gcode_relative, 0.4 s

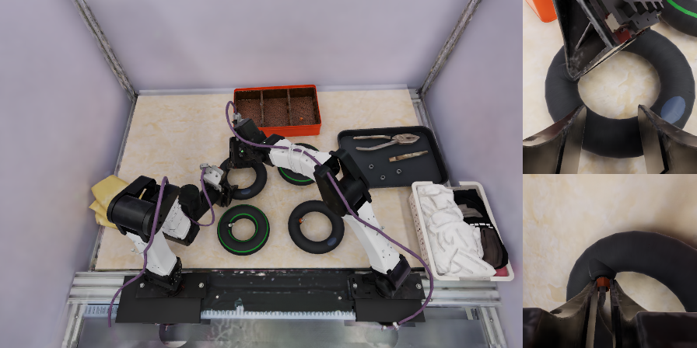R 389 153 50, 37 58 -72, 32 -81 -49, 12. L 319 157 54, 81 -54 -22, -55 -83 -1, 50. Camera -160 10 979, 48 4 -88, 1 -100 -4

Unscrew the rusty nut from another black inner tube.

T1 G91 G1 X2.1 Y7.4 Z2.7 A-13.5 B-15.8 C23.6 S0.0
T2 G91 G1 X0.0 Y0.0 Z0.0 A0.0 B0.0 C0.0 S49.7
